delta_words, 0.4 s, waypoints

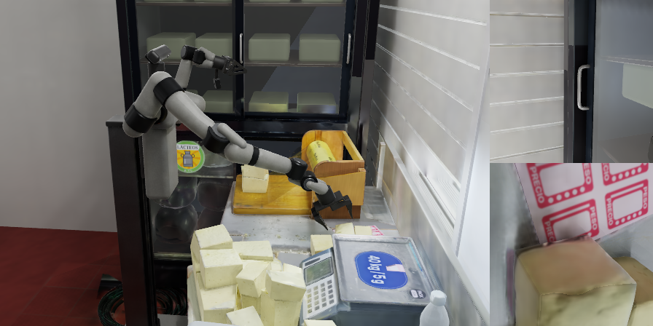R 325 784 1559, 46 89 2, 89 -46 3, 90. L -13 363 2199, 93 29 23, -24 1 97, 89. Camera 857, 0 34 94, 100 0 0

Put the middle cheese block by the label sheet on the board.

R right 14 down 22 near 2 cw 1 tipright 2 L left 1 away 2 tipaway 0 close 1
